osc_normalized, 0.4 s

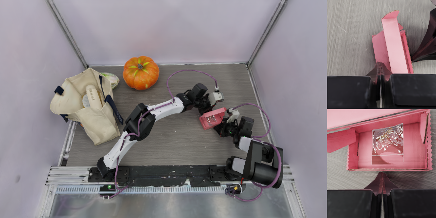R 250 -272 20, 72 45 -52, 30 -89 -35, 0. L 327 -240 81, 10 -83 -55, -99 -13 3, 0. Camera -168 12 962, 50 1 -87, -1 -100 -2

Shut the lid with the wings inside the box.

[0.006, 0.000, 0.004, 0.001, -0.004, 0.001, 1.00, -0.030, -0.012, 0.002, -0.001, -0.001, -0.013, 1.00]
